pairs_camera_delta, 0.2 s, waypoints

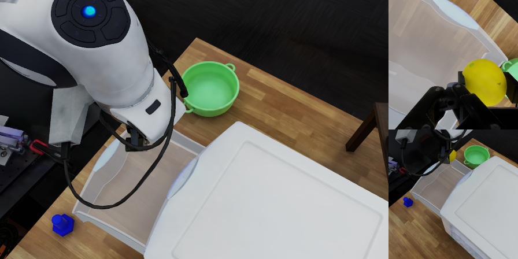R -90 -7 682, 2 30 95, -3 -95 30, 52. Camera 873, 0 -48 -88

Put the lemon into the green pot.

position x=+25 y=-40 z=+15 rotation rx=-2.1 ry=-2.1 rz=-4.6 grip=-39
